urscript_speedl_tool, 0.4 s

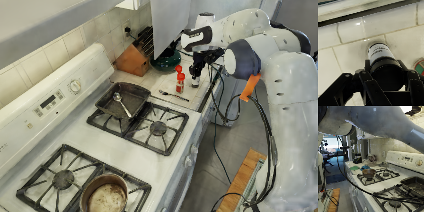R 213 707 935, 0 100 0, -66 0 -75, 45. Camera 783, 0 71 70, 100 0 0

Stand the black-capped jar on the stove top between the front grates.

speedl(in_tool([0.003, 0.008, -0.060, 0.00, 0.00, 0.00]), a=5)
rq_move(239)
